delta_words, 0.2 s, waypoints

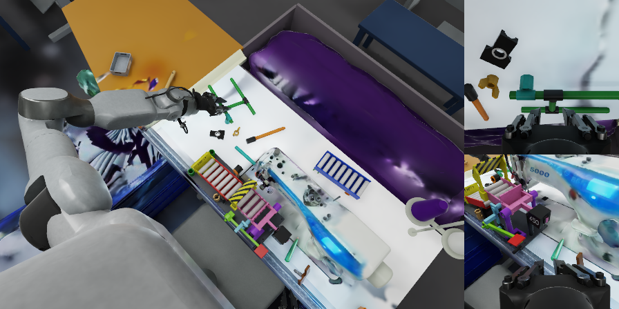R 160 962 -72, 5 66 75, 100 0 -7, 18. L -20 1051 591, 65 69 34, -48 2 88, 37. Camera 1086, 0 94 34, 100 0 0

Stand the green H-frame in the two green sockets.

R right 0 tipaway 0 open 1 L right 11 down 14 away 8 tipaway 0 open 1
